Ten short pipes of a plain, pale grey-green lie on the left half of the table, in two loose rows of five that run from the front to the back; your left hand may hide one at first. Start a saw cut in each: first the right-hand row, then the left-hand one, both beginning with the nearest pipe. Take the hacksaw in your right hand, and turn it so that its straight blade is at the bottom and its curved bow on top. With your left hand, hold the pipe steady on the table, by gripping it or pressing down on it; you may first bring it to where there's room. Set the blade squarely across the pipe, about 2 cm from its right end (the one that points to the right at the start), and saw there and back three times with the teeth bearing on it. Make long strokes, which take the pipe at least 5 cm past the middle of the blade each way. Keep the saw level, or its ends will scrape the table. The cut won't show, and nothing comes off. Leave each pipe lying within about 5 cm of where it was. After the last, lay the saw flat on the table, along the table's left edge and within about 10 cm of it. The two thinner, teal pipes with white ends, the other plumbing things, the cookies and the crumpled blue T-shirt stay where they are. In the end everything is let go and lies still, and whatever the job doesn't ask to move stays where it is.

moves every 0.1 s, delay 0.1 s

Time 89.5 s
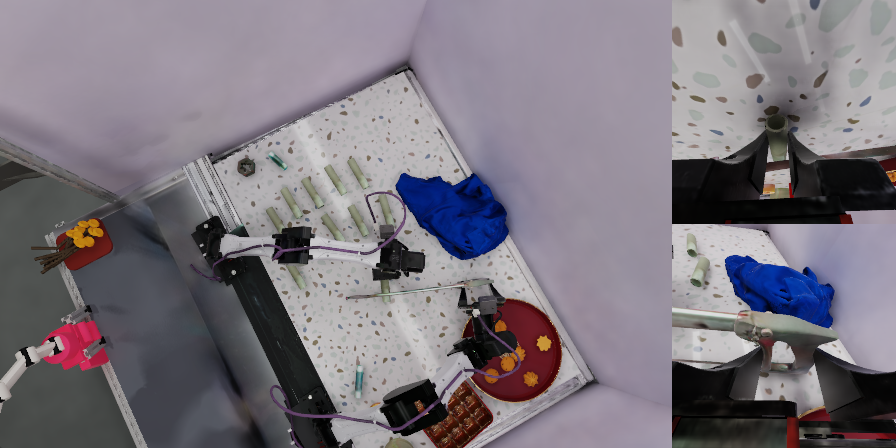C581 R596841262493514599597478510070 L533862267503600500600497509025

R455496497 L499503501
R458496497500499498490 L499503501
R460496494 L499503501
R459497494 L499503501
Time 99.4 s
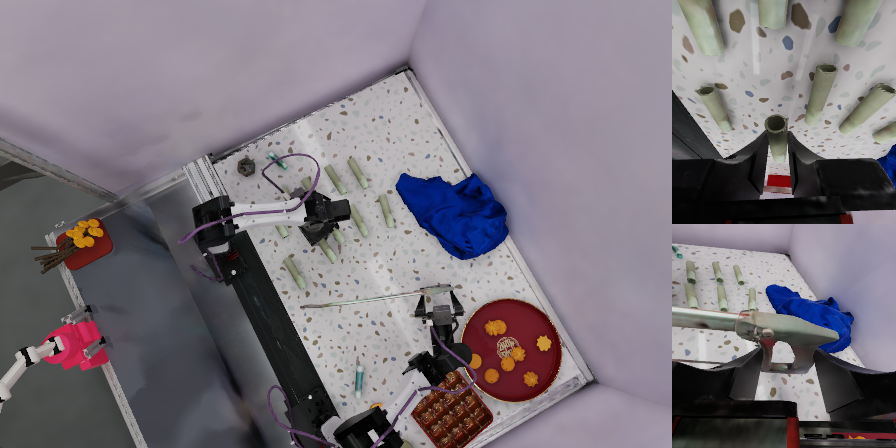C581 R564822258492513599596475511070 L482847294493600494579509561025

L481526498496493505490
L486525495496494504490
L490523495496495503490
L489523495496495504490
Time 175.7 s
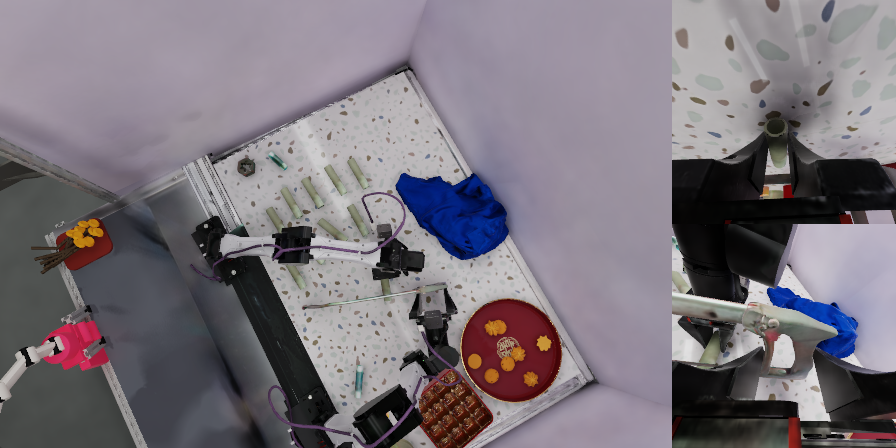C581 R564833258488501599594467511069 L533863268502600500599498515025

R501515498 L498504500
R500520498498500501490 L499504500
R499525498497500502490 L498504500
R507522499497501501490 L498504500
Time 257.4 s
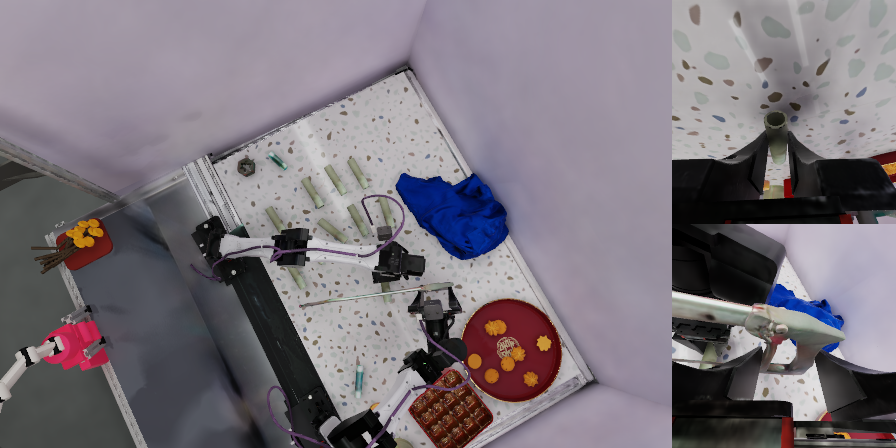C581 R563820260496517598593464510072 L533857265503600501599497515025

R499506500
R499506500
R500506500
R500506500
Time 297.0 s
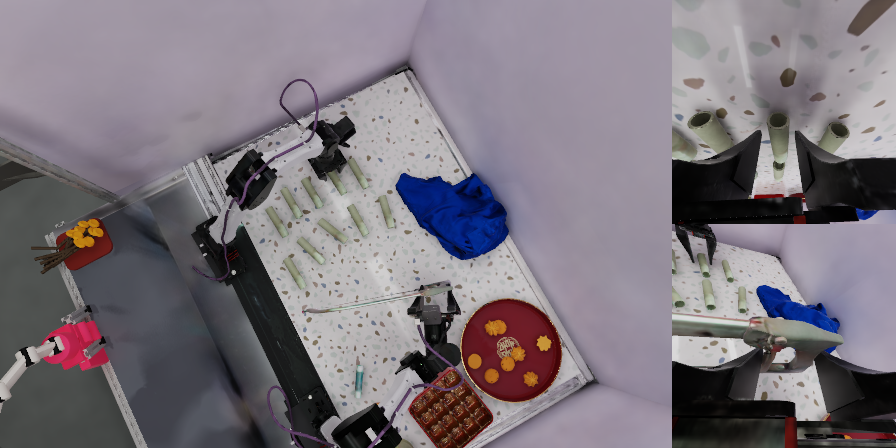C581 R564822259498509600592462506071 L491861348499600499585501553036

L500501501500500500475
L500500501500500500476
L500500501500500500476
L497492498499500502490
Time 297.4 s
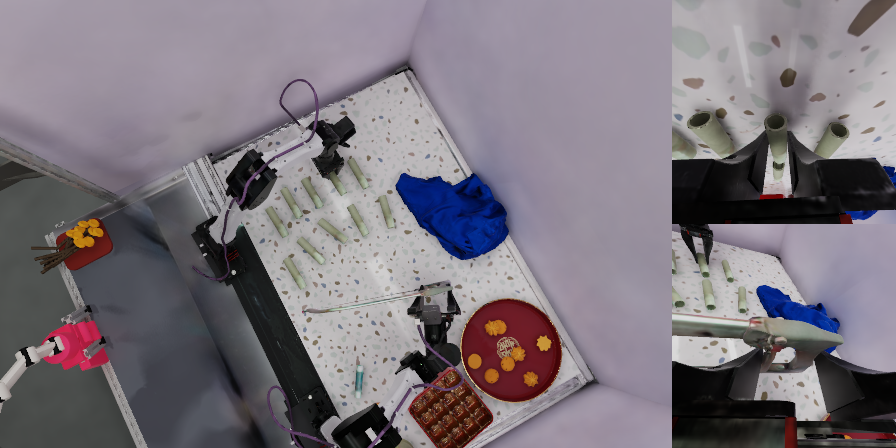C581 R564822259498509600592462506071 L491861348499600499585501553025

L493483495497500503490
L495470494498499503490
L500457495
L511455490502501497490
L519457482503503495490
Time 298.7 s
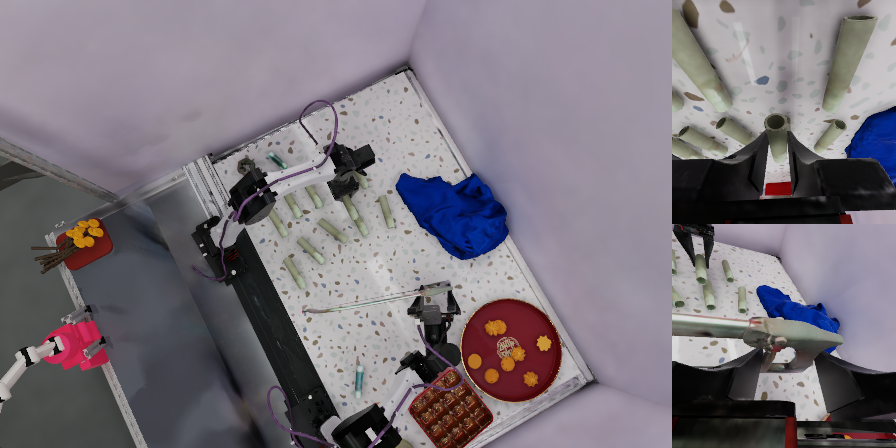C581 R564822259498509600592462506071 L503851326500600499591500542025

L523477463504505492490
L523477463504505491490
L523477463503505491490
L524476464503505491490
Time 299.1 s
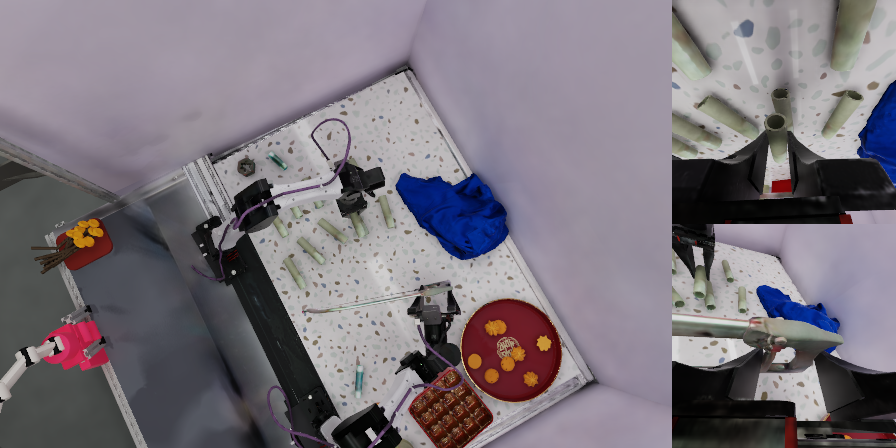C581 R564822259498509600592462506071 L509851313503600500593497536025

L524476465503504491490
L525475465503504491490
L528475465503505490490
L530476466504505490490
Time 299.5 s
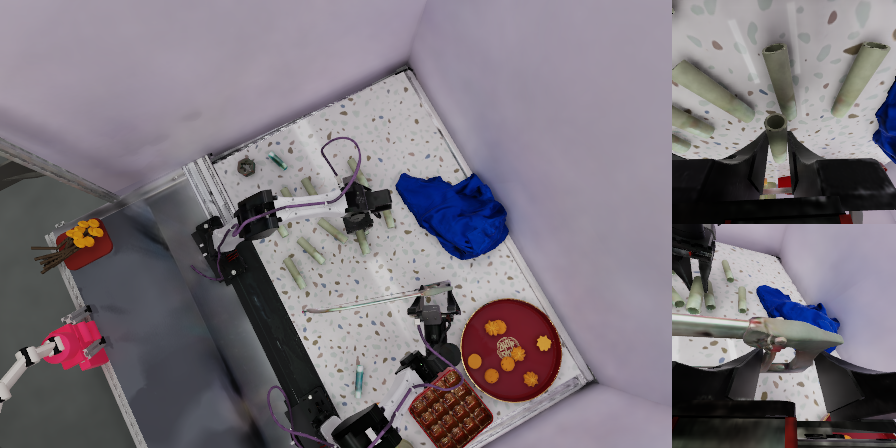C581 R564822259498509600592462506071 L514849300505600500595495529025

L529480466504505491490
L528484466504505492490
L527488467504505493490
L527490467504505494490
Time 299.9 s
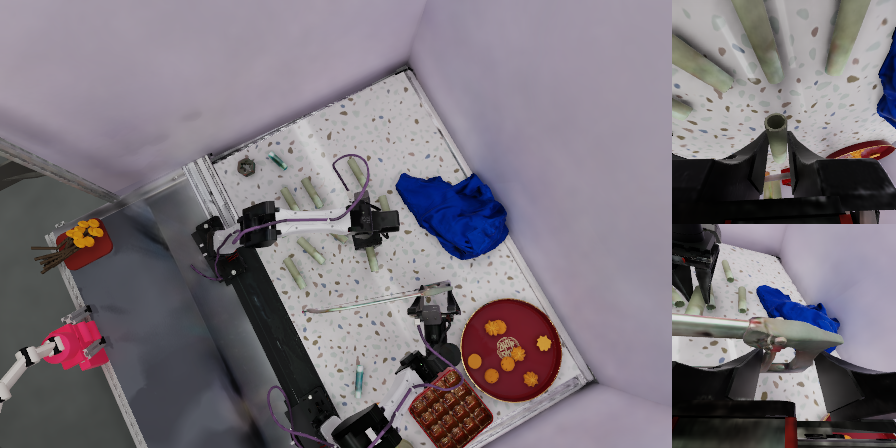C581 R564822259498509600592462506071 L521846287512599501597488522025

L525493467503505495490
L521497467503505496490
L514507471502503502490
L510515475501501507490
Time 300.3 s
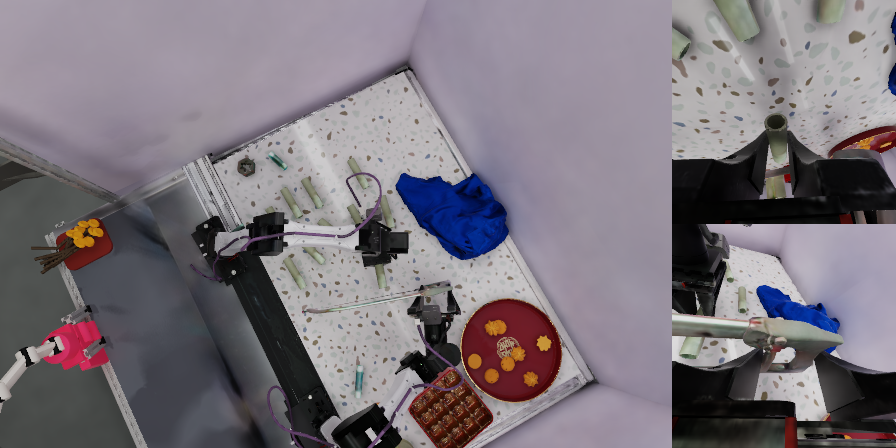C581 R564822259498509600592462506071 L528847275515599500598485516025

L512519482501500508490
L510522487501500507490
R502507501499502499490 L505519491501500506490
R504515501498504499490 L503515492500500505490
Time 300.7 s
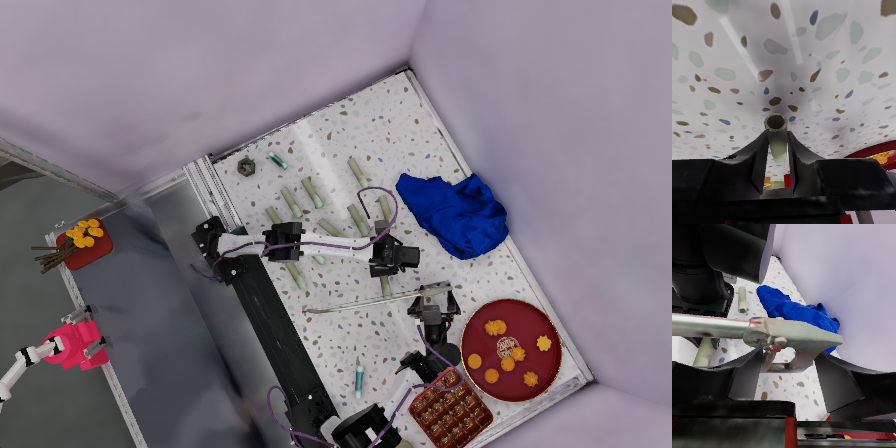C581 R564822259498509600592462506071 L532856269507600500599493515025

R505522502497504499490 L503508494
R505527502496505499490 L503504495500500502490
R504530502496504500490 L501501496
R504533502495504501490 L502501495
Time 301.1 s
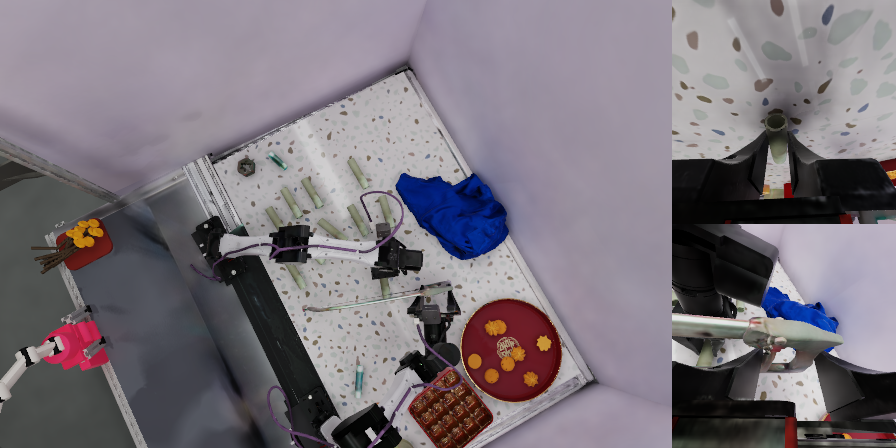C581 R564822259499510600592461504071 L532861268503600500599497515025

R504534502495504502490 L502502495
R504533502495504502490 L502504495
R503530502496503501490 L502505495500501501490
R502529502496503501490 L502505495
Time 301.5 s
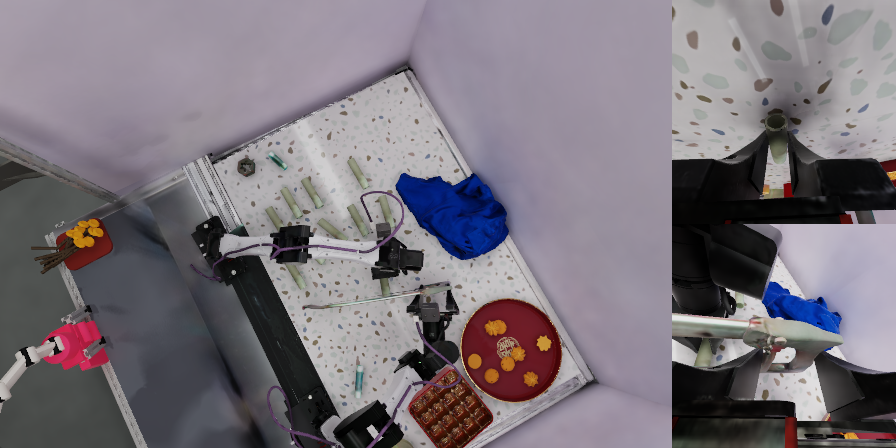C581 R564826259501512599592462504071 L532861268502600500599498515025

R501529502496502501490 L502504495
R501528501496502501490 L501505495
R501525501496502501490 L502504495
R502523501497502501490 L502504495
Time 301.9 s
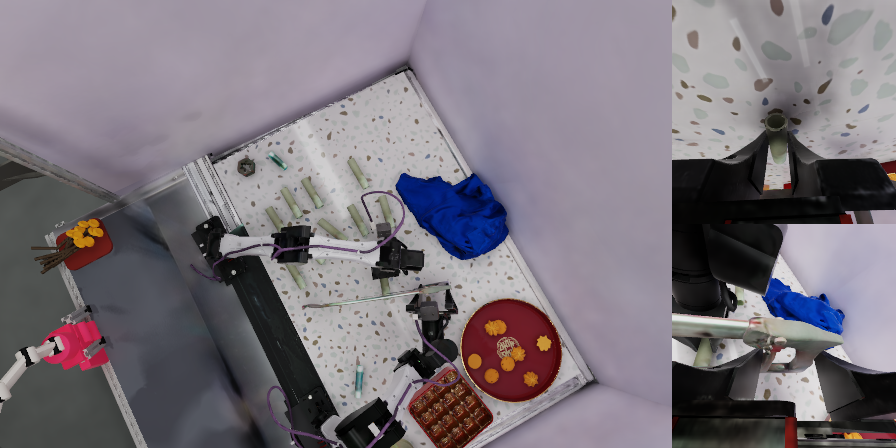C581 R564829260501513599593462504071 L532861268501600500599499515025

R502521501497502501490 L502504495
R501521501497502501490 L501504496
R501521501497502501490 L501504496
R501520500497501501490 L500504496
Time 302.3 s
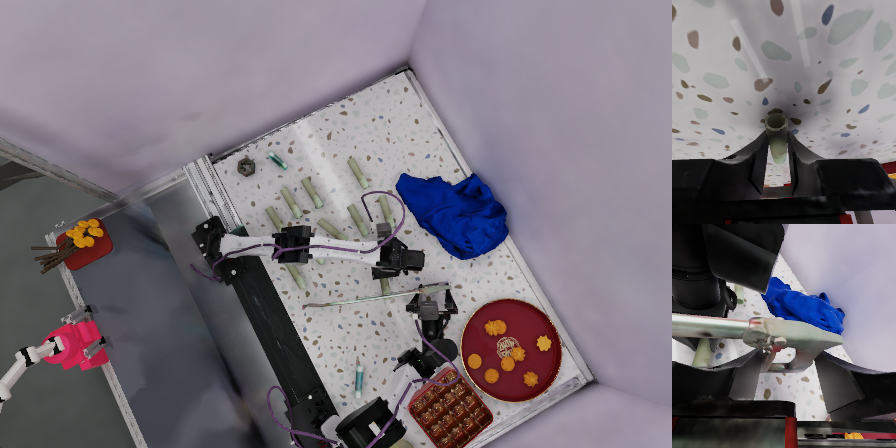C581 R564830260502513599593462503071 L532861268501600501599499515025

R501513500 L501504496
R501504500 L501504496
R501497500 L500504496
R500496500 L500504495
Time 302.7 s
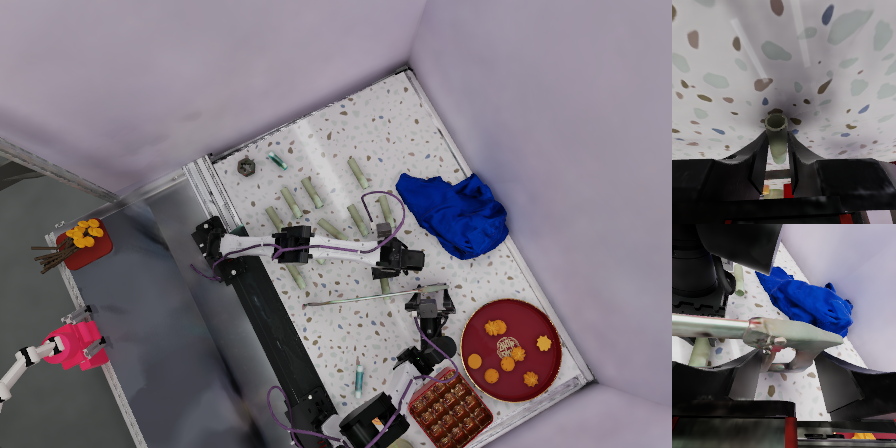C581 R565835260503516599593464503071 L532861268501600501599499515025

R500496500 L501504496
R499499499 L501504496
R498503498502500498490 L500504496
R497509498501500499490 L501504495
R498514497499500500490 L500504496
R499517498 L500504496
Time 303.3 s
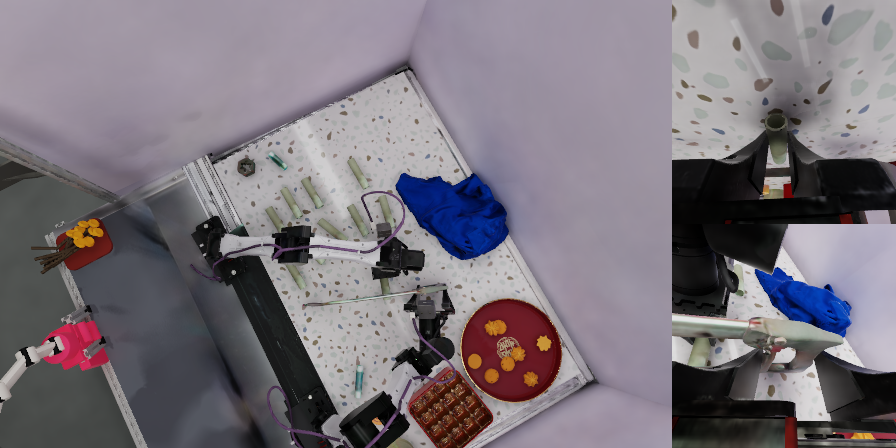C581 R564836259503515599592462503071 L532861268501600501599499515025

R499517497497500501490 L500505496
R508512498498501499490 L500504495
R518507498498502498490 L500505496
R532507500498502498490 L500504496
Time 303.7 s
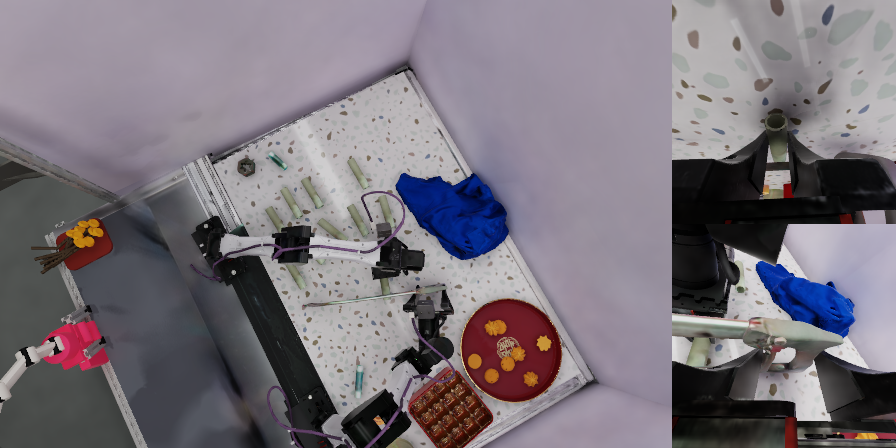C581 R564838259503516599593462503071 L532861268501600501599499516025

R545507503498501498490 L500504496
R550508502497502498490 L500504496
R555507499497504497490 L501504496
R554507498497504497490 L500504496
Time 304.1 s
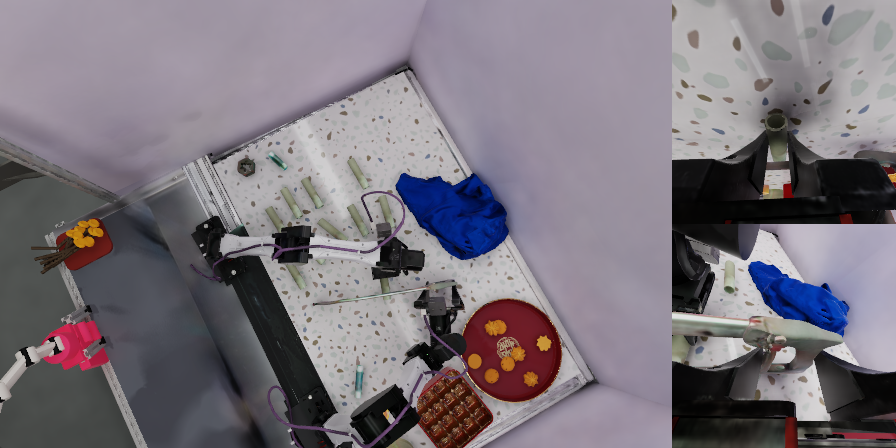C581 R573837262501514599592462504071 L532861268501600501599499516025

R552507499497503496490 L500504496
R553506499497502496490 L500504496
R555505497497503495490 L501504496
R552503497498503494490 L500504496
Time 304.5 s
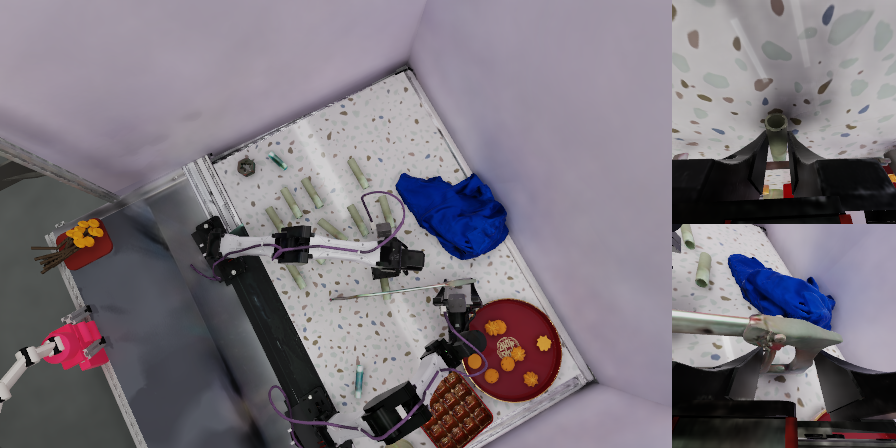C581 R586838264502515599592462503071 L532861268501600501599499516025

R543503497498502495490 L500504496
R535504498498501497490 L500504496
R511507501498499500490 L500504496
R492509502498497502490 L500504496
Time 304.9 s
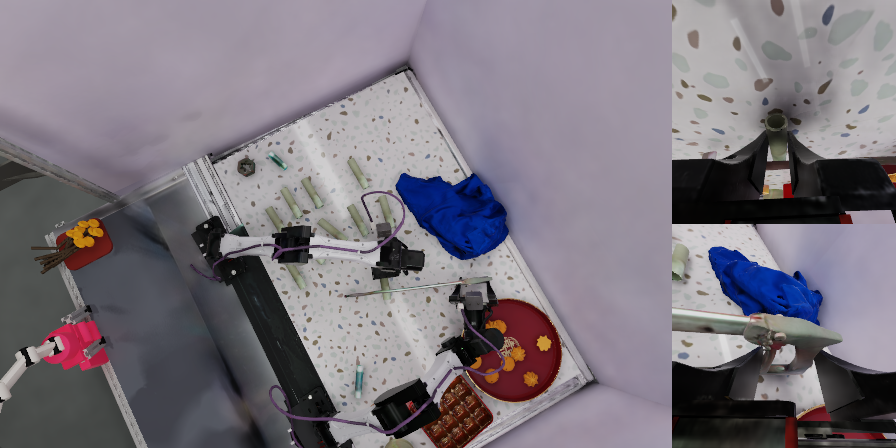C581 R596838265503515599593462503071 L532861268501600501599499516025

R474507497 L500504496
R461506494498499501490 L500504496
R459503493 L500504496
R453496497499498497490 L501504496
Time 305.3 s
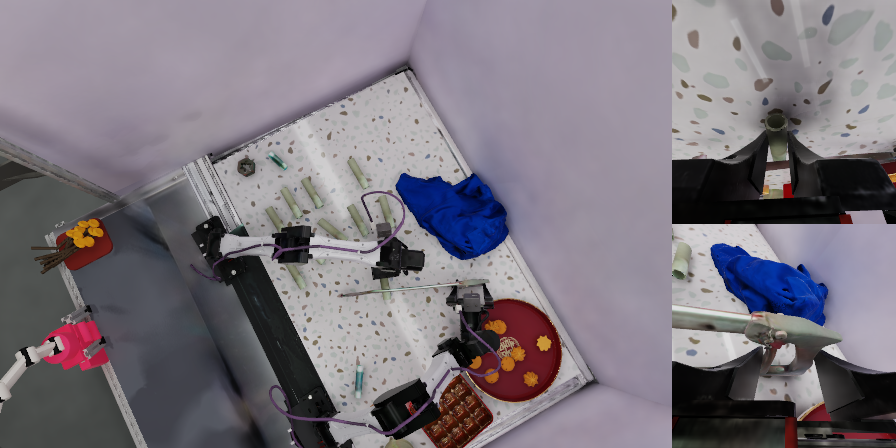C581 R592841263505516599594466501071 L532861268501600501599499516025

R450497499499497498490 L500504496
R452498497499498498490 L500504496
R450498496499497498490 L501504496
R449499496498497498490 L501504496
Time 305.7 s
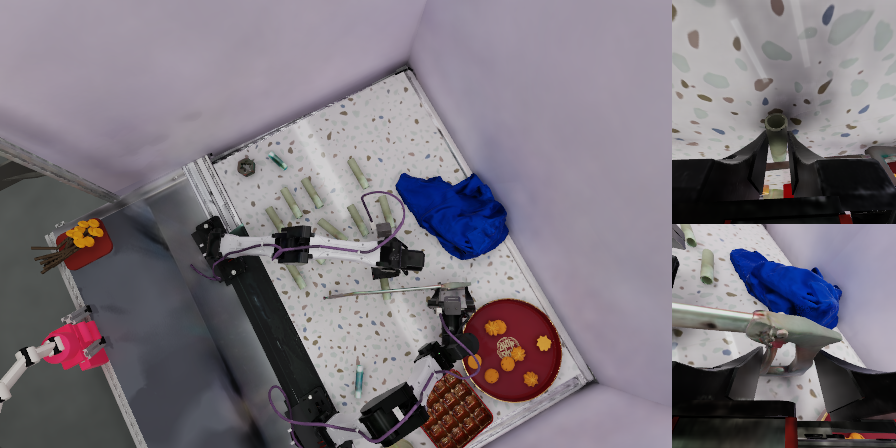C581 R579841261506516598594466500071 L532861268501600501599499516025

R451502496498497500490 L501504496
R458504496497497500490 L501504496
R468505496497498500490 L501504496
R490504495497500498490 L501504496
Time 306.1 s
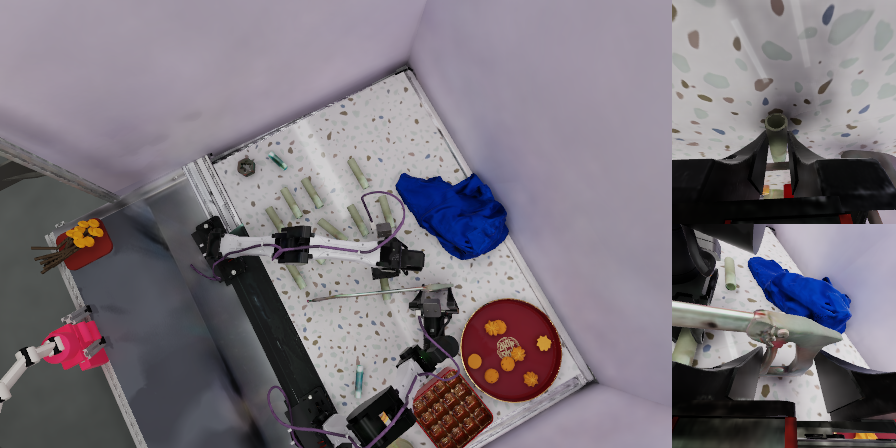C581 R568839260505515599593463501071 L532862268501600501599499515025

R507502496498501497490 L501504496
R523504499497500498490 L501504496
R538504501497500498490 L501504496
R543504503497499499490 L501504496
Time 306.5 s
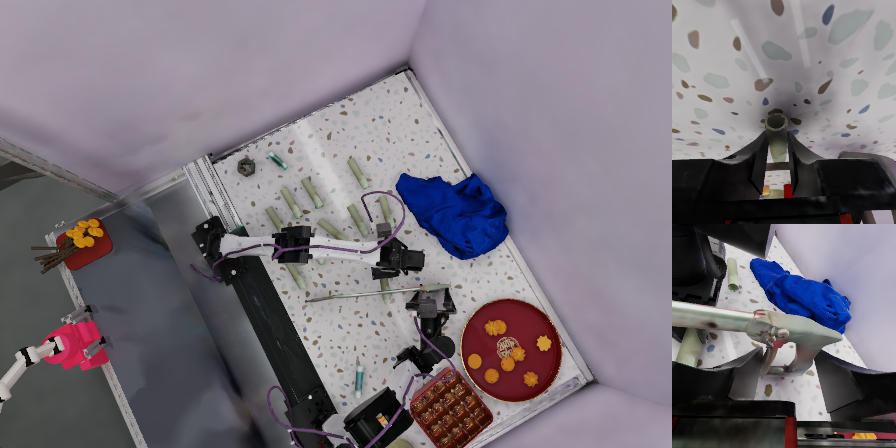C581 R567838260505515599592461501071 L532862268501600501599499515025

R550505500497501499490 L501504496
R549506498497501499490 L501504496
R545505500 L501504496
R547504501498500499490 L501504496
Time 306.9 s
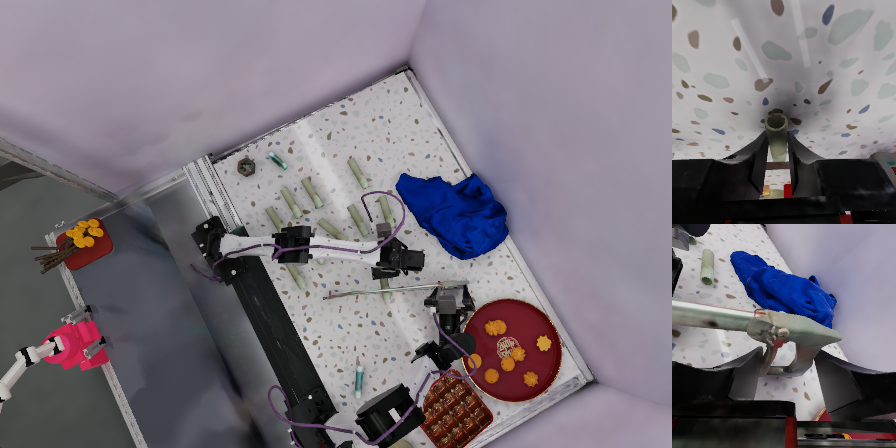C581 R581838262506516599591459501071 L532862268501600501599499515025

R549502500498500498490 L501504496
R546501499499501497490 L501504496
R538501499499500498490 L501504496
R530502500499499499490 L501504496
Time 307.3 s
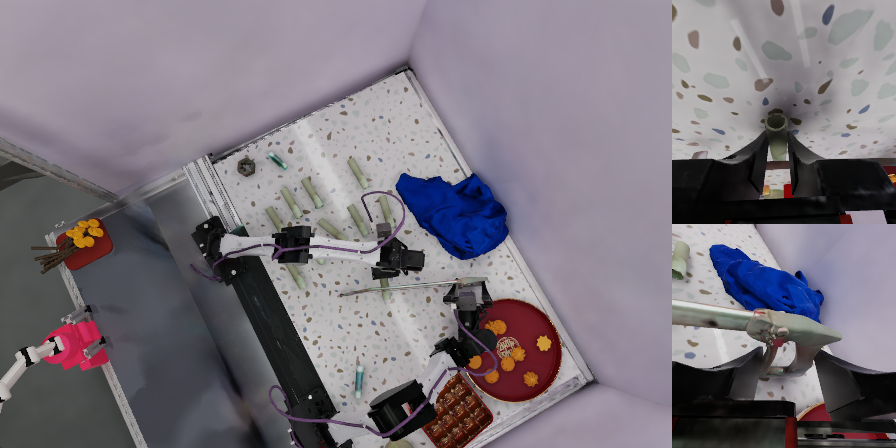C581 R594838264506515599592460500071 L532862268501600501599499515025

R507505502498497502490 L501504496
R488508504498496505490 L501504496
R470506499498498504490 L501504496
R457505495499499503490 L501504496
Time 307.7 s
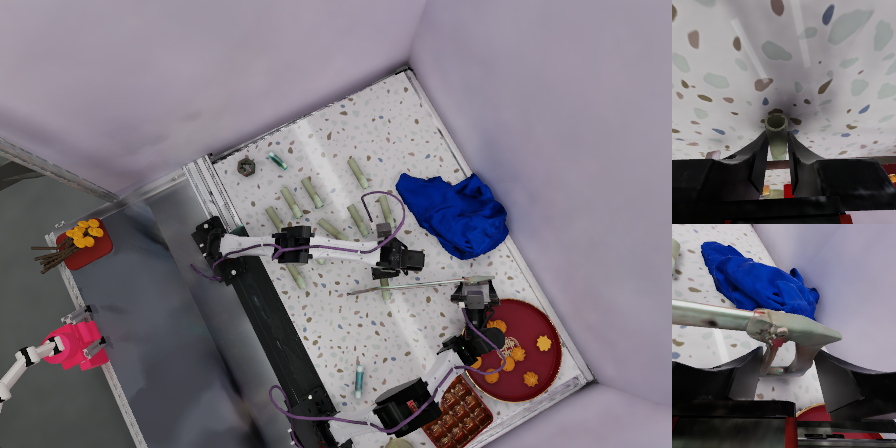C581 R597840265506516599592462501071 L532862268501600501599499515025

R456500494 L501504496
R451496498499497499490 L501504496
R451497499499497499490 L501504496
R454497495 L501504496
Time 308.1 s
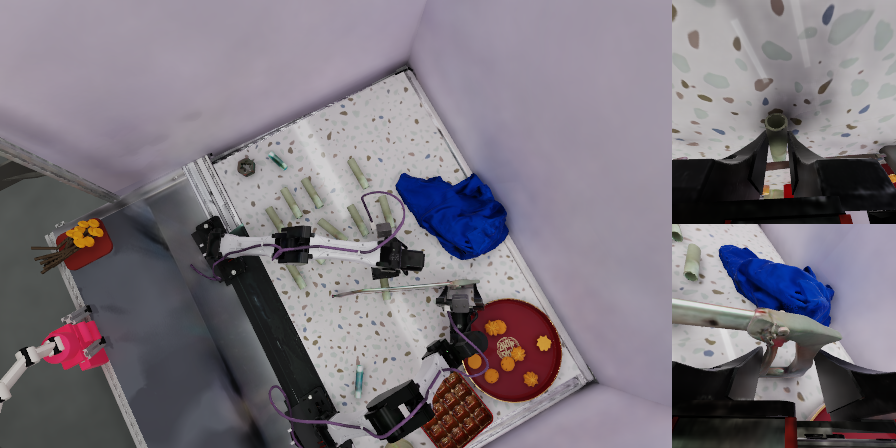C581 R586841262507516598594465500071 L532862268501600501599499515025

R451498495498498500490 L501504496
R450499495498498500490 L501504496
R452501495498498501490 L501504496
R459502496498498501490 L501504496
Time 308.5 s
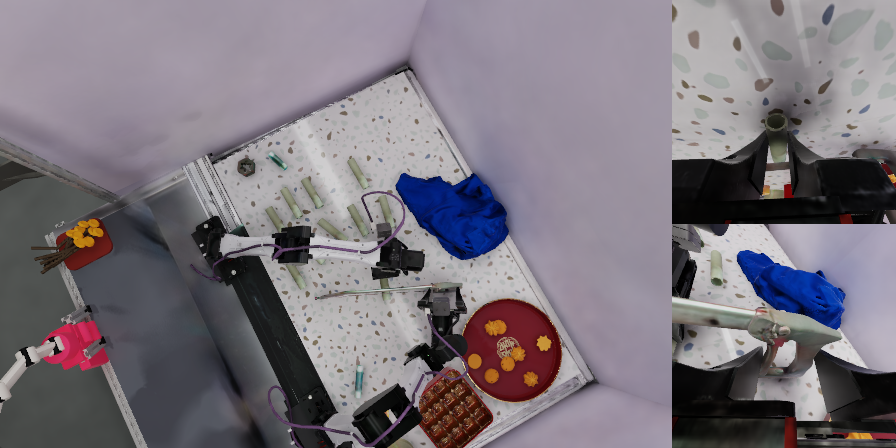C581 R573840260508517598593464499071 L532862268501600501599499515025

R469503496498498500490 L501504497
R492501496498500498490 L501504497
R508499496498501496490 L501504497
R524501499498500497490 L501504497
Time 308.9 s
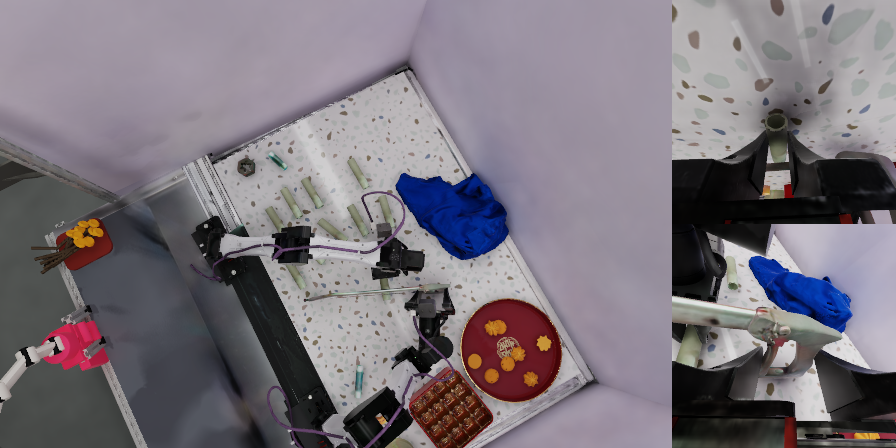C581 R566839259507516598592462499071 L532862268501600501599499515025

R538501501498500498490 L501504497
R543501503 L501504497
R550502501 L501504497
R547503500497500500490 L501504497
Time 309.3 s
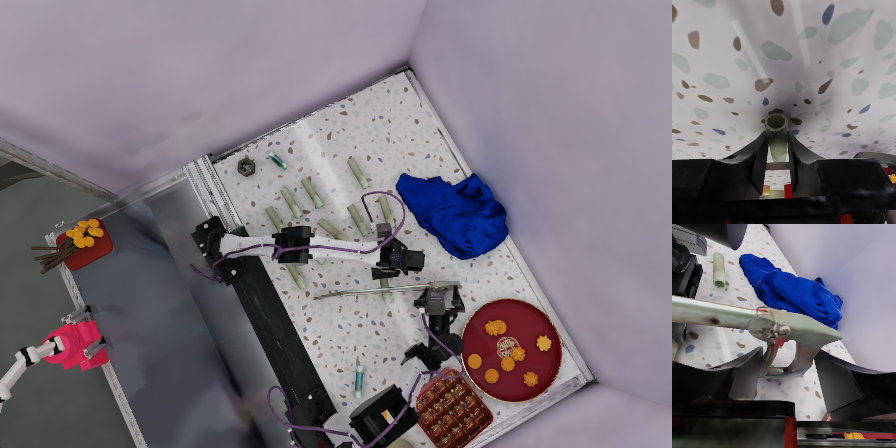C581 R575838261508515598591459499071 L532862268501600501599499515025

R544503502 L501504497
R545502502498499499490 L501504497
R546501501 L501504497
R542501500499499499490 L501504497
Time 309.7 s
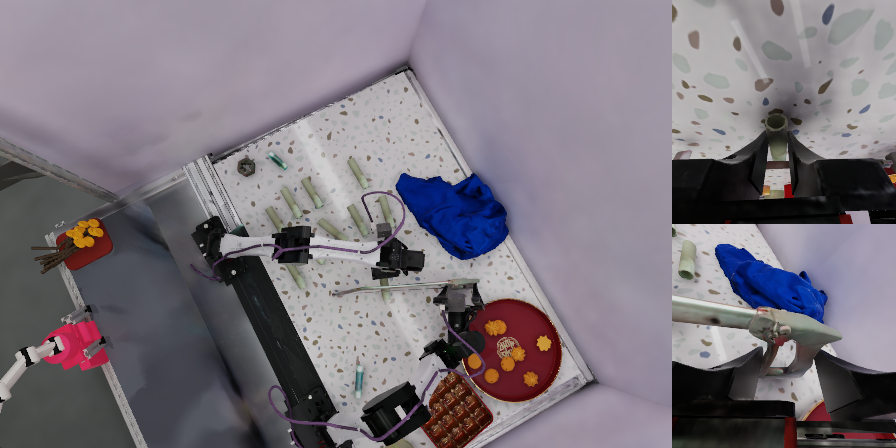C581 R588838263509516598591457499071 L532862268501600501599499515025

R535501500499499500490 L501504497
R527502501499498502490 L501504496
R504505503499496505490 L501504497
R485507505499495507490 L501504497
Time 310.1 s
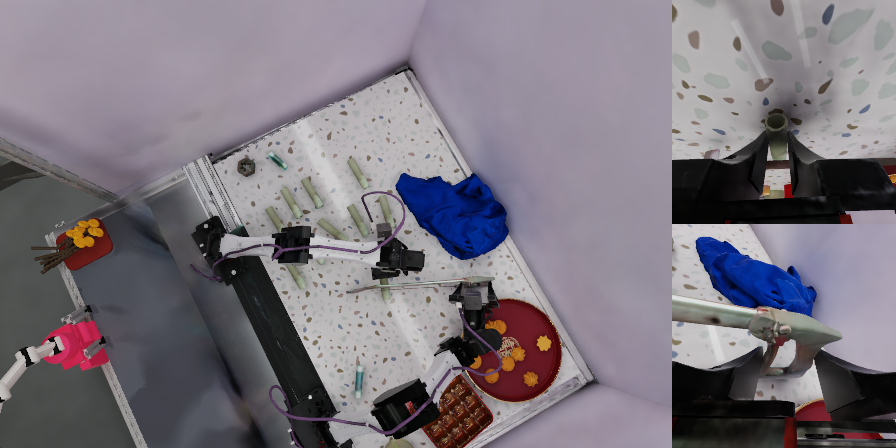C581 R598839265509516598591458499071 L532862268501600501599499515025

R467505500499496506490 L501504497
R454504496499498506490 L501504497
R454497496499498502490 L501504497
R449496498499497502490 L501504497
